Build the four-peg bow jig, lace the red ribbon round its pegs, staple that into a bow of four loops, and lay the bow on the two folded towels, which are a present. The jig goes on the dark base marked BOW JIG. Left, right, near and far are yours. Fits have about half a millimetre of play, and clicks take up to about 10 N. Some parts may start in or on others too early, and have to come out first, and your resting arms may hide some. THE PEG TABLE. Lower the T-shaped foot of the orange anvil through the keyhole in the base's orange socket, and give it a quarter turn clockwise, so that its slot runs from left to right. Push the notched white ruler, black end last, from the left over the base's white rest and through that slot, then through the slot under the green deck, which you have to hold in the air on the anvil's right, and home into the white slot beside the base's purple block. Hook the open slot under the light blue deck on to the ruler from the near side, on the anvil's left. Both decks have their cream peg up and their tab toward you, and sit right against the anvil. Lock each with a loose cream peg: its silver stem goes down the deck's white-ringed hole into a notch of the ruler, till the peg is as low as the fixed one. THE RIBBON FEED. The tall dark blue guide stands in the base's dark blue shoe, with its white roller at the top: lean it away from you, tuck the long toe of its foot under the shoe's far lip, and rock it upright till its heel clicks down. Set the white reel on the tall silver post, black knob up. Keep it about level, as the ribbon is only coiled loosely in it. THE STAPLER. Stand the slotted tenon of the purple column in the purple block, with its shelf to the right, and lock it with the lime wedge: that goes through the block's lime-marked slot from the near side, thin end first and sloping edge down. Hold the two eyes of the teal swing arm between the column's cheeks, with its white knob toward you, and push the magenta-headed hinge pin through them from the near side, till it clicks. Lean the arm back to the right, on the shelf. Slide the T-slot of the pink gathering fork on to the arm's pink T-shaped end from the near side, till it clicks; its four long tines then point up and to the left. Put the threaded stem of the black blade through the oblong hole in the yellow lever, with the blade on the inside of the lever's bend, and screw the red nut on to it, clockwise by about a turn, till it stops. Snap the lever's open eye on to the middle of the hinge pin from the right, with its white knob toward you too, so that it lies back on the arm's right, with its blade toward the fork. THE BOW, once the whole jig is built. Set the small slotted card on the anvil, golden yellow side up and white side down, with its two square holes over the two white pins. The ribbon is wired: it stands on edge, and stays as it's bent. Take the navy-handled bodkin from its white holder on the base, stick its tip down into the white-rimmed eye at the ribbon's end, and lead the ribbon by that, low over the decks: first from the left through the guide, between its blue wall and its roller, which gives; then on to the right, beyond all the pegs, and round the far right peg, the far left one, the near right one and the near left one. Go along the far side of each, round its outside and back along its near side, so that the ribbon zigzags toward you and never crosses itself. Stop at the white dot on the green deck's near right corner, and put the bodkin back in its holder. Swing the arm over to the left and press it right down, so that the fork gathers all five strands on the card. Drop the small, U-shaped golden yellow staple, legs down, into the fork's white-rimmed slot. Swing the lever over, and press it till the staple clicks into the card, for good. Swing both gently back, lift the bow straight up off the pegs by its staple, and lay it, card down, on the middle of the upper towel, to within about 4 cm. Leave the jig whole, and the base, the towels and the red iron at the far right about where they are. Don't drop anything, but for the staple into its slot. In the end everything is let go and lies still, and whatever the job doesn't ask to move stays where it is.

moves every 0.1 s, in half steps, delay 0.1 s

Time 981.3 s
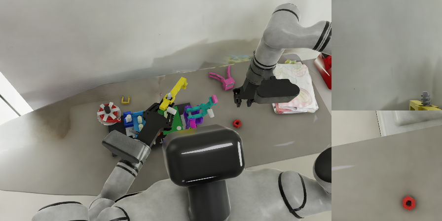C561 R562690363500600500400500495027e609604339 L505673355548500588588500452022e425659251

R500510500500500500507
R502512499
R502514499
R502514499
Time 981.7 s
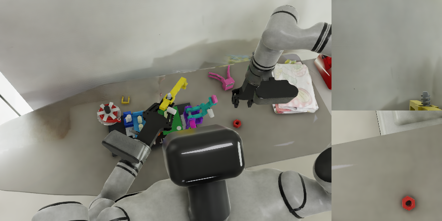C561 R562691364500600500400500494035e609604340 L505673355548500588588500452022e425659251

R501512497
R501512497
R502512499
R502512499
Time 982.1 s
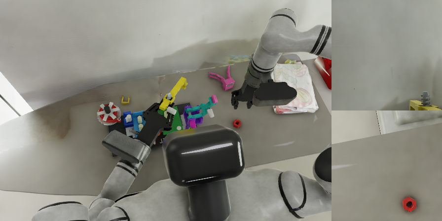C561 R562693364500600500400500494035e609605340 L505673355548500588588500452022e425659251

R500510500
R502506499
hold
hold
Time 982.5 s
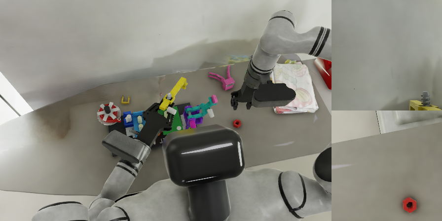C561 R562694364500600500400500494035e609606340 L505673355548500588588500452022e425659251

hold
R502512495
R502524490
R501530487
R499528487
R499528487
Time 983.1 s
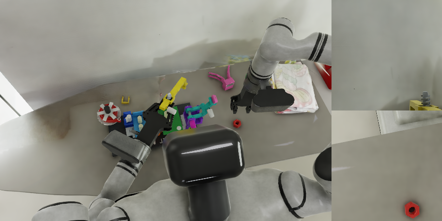C561 R562699362500600500400500495035e610608339 L505673355548500588588500452022e425659251

R502528488
R502526488
R500522489
R499518492
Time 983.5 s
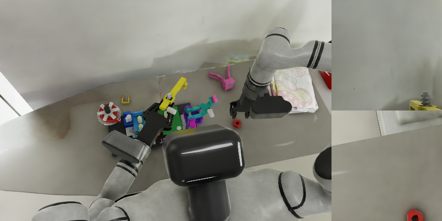C561 R563704360500600500400500495035e610611339 L505673355548500588588500452022e425659251

R499518494
R500518496
R500518496
R498516496
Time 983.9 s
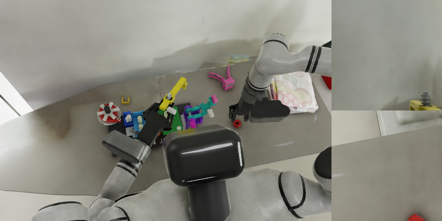C561 R563707359500600500400500494035e610613339 L505673355548500588588500452022e425659251

R498514496
R499512498
R501510497
R501510497
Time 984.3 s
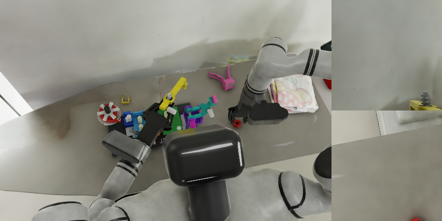C561 R562710359500600500400500494035e610615339 L505673355548500588588500452022e425659251

R499512498
R499512498
R500510500
R500510500
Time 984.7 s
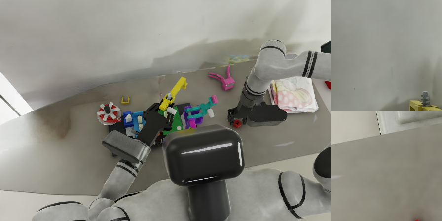C561 R562711359500600500400500494035e610616339 L505673355548500588588500452022e425659251

R499512498
R499512498
R499510498
R500510500
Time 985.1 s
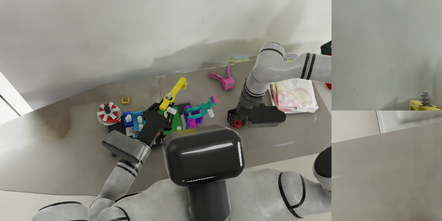C561 R562713359500600500400500495035e610617339 L505673355548500588588500452022e425659251

R502508499
R502504499
hold
R499502498500502500465
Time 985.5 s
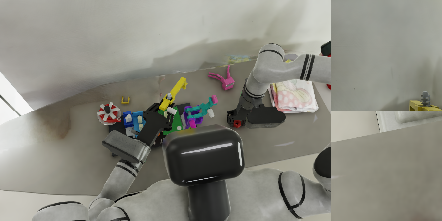C561 R563714359500600500400500495035e610618339 L505673355548500588588500452022e425659251

R499502498500502500465
R499500498500500500477
R499500498500500500478
R499500498500500500478
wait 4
R500488500
